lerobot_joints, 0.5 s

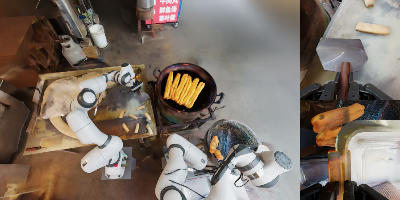R joints -40 -65 -55 -153 -53 101 -63, -83 -604 411, -3 -9 -100, 4 -99 9, 11. L joints -143 -60 123 -97 39 122 115, 609 73 196, -18 -24 -96, -55 83 -10, 20. Camera -80 -31 1335, 46 -1 -89, -3 -100 0
{"right_j1.pos": -39.7, "right_j2.pos": -65.3, "right_j3.pos": -54.6, "right_j4.pos": -153.2, "right_j5.pos": -53.1, "right_j6.pos": 101.1, "right_j7.pos": -63.3, "right_grip.pos": 13, "left_j1.pos": -143.4, "left_j2.pos": -59.7, "left_j3.pos": 122.6, "left_j4.pos": -97.4, "left_j5.pos": 39.0, "left_j6.pos": 122.2, "left_j7.pos": 114.8, "left_grip.pos": 23}

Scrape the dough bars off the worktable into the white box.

{"right_j1.pos": -38.5, "right_j2.pos": -69.7, "right_j3.pos": -45.2, "right_j4.pos": -157.9, "right_j5.pos": -46.1, "right_j6.pos": 100.1, "right_j7.pos": -60.2, "right_grip.pos": 0, "left_j1.pos": -150.6, "left_j2.pos": -57.6, "left_j3.pos": 122.1, "left_j4.pos": -92.3, "left_j5.pos": 42.8, "left_j6.pos": 113.6, "left_j7.pos": 119.0, "left_grip.pos": 0}
